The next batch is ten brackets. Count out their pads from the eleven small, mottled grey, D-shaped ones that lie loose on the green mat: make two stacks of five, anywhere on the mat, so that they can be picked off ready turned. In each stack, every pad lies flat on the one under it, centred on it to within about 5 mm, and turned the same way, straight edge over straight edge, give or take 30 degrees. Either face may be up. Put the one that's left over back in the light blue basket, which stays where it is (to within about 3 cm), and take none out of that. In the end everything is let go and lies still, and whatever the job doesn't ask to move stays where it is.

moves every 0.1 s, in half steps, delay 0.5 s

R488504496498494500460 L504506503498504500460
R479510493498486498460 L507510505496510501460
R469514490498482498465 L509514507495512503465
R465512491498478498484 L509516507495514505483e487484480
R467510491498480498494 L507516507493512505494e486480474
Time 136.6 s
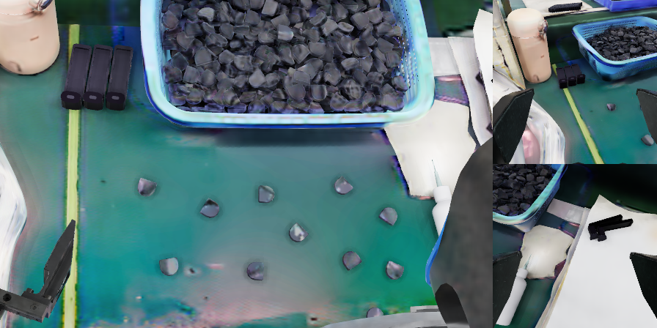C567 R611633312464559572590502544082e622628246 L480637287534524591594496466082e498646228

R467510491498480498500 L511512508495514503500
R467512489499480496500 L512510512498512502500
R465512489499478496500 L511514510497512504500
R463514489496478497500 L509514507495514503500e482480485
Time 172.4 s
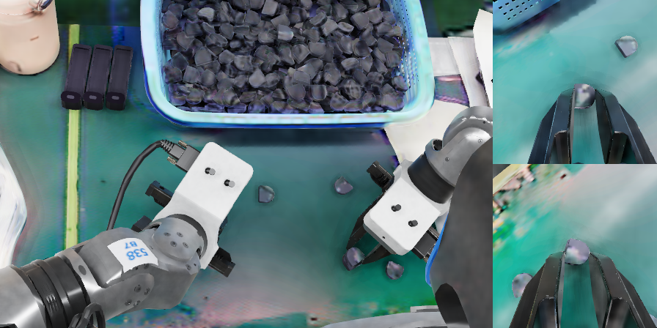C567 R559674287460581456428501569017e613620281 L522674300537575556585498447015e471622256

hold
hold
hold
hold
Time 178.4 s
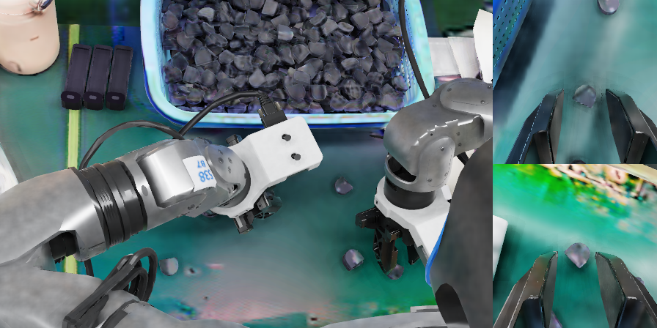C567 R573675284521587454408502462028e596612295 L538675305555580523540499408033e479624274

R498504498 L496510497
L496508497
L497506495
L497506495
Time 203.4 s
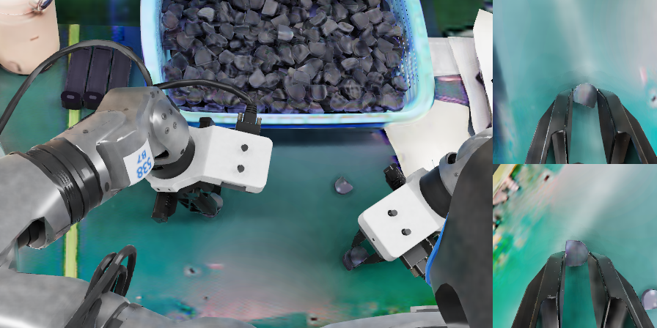C567 R560672287459586471445501584016e615609284 L523672300550586489481498402018e475615271

hold
L500500500500500500490
R502500502502500500519 L500500500500500500516
R502500502502500500519 L500500500500500500516
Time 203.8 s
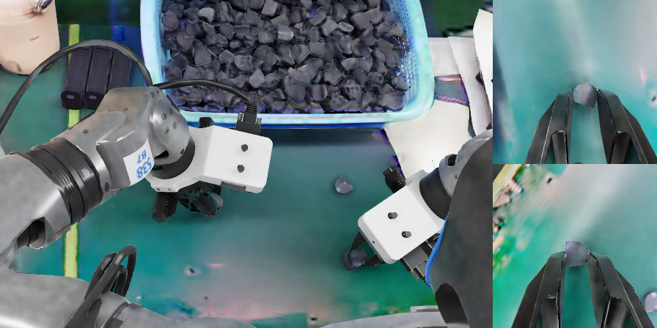C567 R559671286459586471445501583016e615608284 L522672300550586489481498402018e475615271

R500498502500500500512 L500500500500500500512
hold
hold
hold
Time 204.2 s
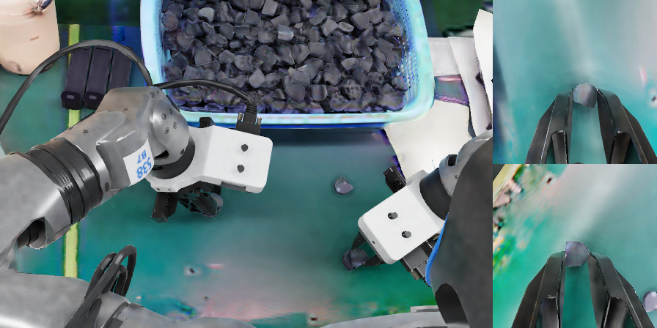C567 R560671286459586472445501584021e615608284 L522672300550586489481498402020e475615271

hold
R500488500 L500488500
R500476500 L500476500
R498474500 L502472500
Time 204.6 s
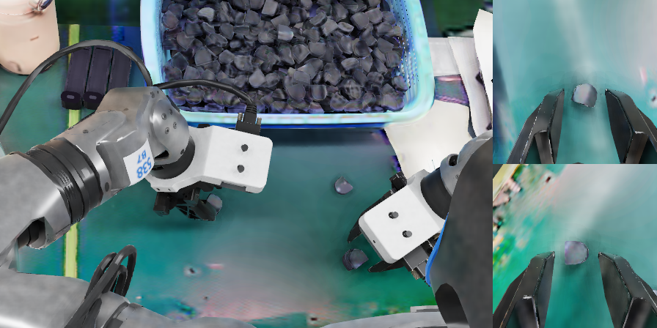C567 R560671286459587472445501584033e616608284 L522672300550586489481498402032e474615271

R497486510500512500500 L502476502
R499496522500522500500 L500480502
R499500534500530500500 L495480503
R501500524500522500500 L498484502
R500502526498522500500 L500486502
R498502528498524500500 L500484502
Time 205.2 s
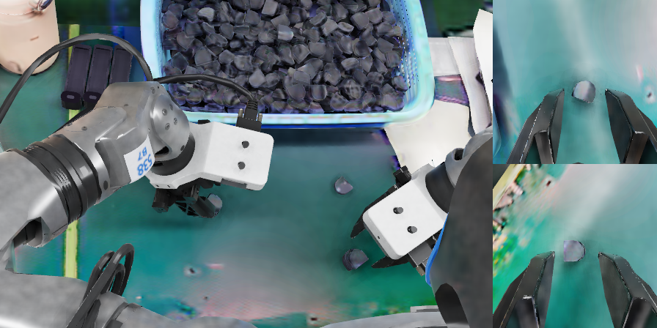C567 R560668287459587472446501584033e616606284 L522669300549587489481498402032e474614271

R499504536500530500500 L497482504
R499502524500522500500 L499484504
R499504522500522500500 L499484504
R499504524500524502500 L497482504
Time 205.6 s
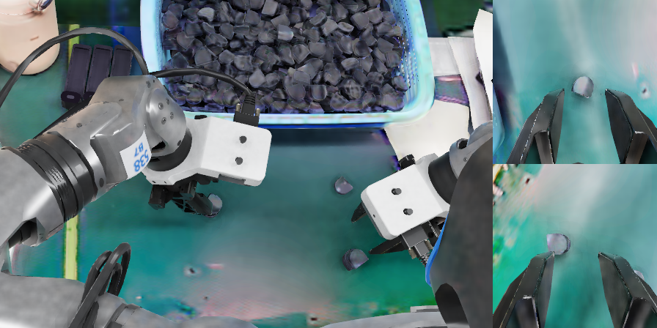C567 R559668291456587478457501590033e616606284 L521667300549587489481498402032e473612270

R498506528500528502500 L497482504
R499502522500520500500 L500486502
R497502520500522500500 L500486502
R499504520500524500500 L497484504
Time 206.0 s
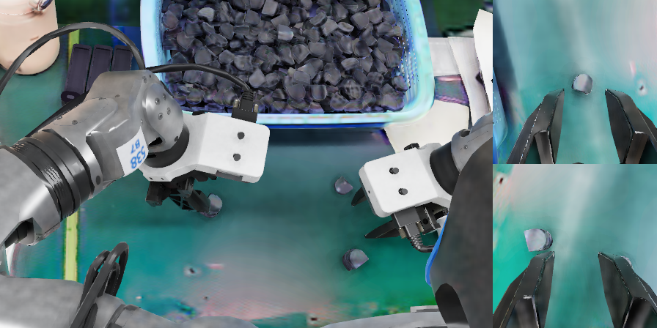C567 R559669296453587484469501595033e616607284 L520665300549587489481498402032e473611270

R499504522500526500500 L497482504
R499504518500522500500 L499484504
R500502516500520500500e501516496 L499484504
R500502514500520502500 L499484504
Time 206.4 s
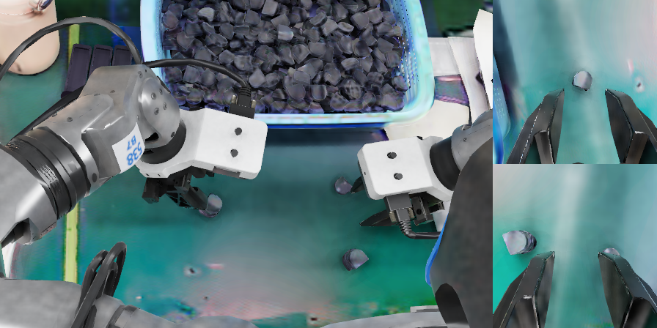C567 R559670300452587490482501598033e616608284 L519664301549587489481498402032e473610270

R497500518500518500500 L497486504
R497498518502516500500 L500486502
R498500514500516500500 L500488502
R500500514502514500500 L499488504
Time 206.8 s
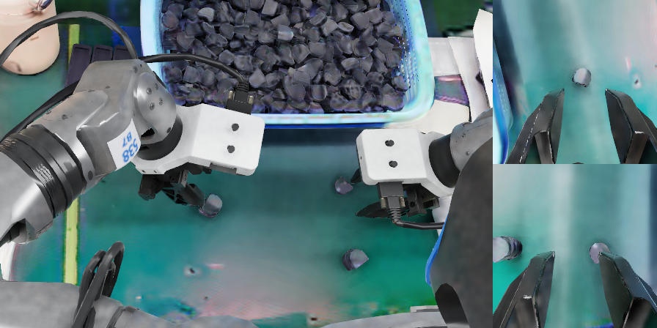C567 R559671302451587496495501600033e615609284 L518662301549587489481498402032e472609269

R501502510500512500500 L499488504
R501504510500512500500 L501488504
R501504510500514502500 L499488504
R499506510500514502500 L499488504
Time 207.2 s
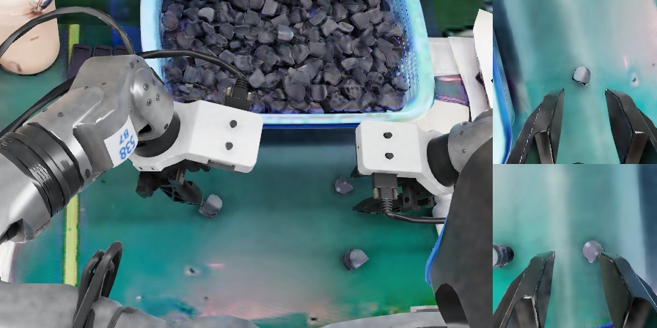C567 R559671305451587501504501600033e615611283 L518661301549587489481498402032e472609269

R498504512500512500500 L499488504
R498504512500512500500 L501488504
R501504510500512500500 L499488504
R500504512500512500500 L499488504
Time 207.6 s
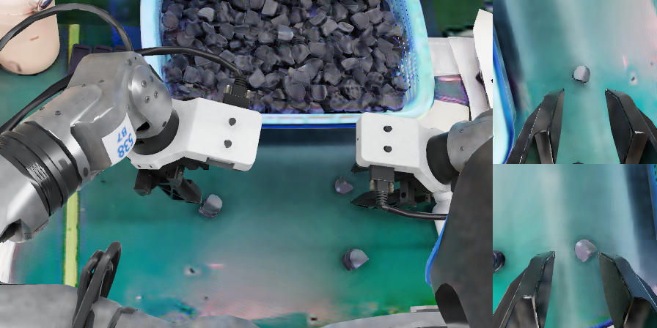C567 R559672306451587505511501599033e615612283 L517660301549586488481498402032e472608269

R501504508500510500500 L499490504
R501502506500506500500 L501492504
L502494502
L501494504
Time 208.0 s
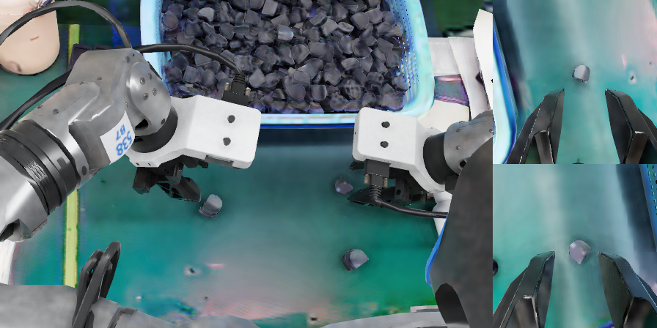C567 R559673308451587508517501598033e615613283 L517659301549586488481498402032e472608268

L501494504
L502494502
hold
hold
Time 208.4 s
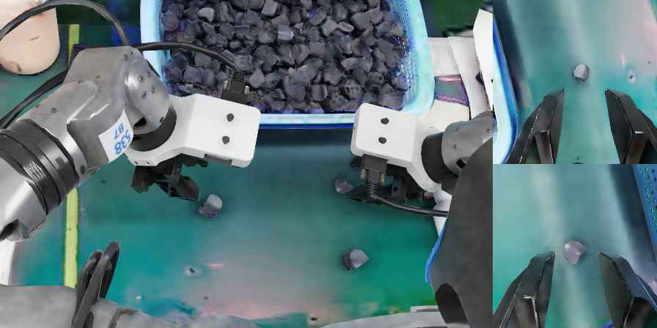C567 R559673308452587509521501598033e614614283 L517659301549586488481498402032e472608268

hold
hold
R495512495
R489524490
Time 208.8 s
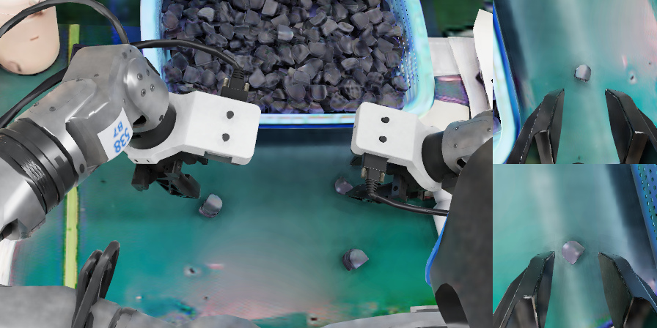C567 R559673309452587510521501598033e614614283 L517658301550586489481498402032e472607268

R491528491
R499524496
R502514500
R502506500
R502504500502498500478
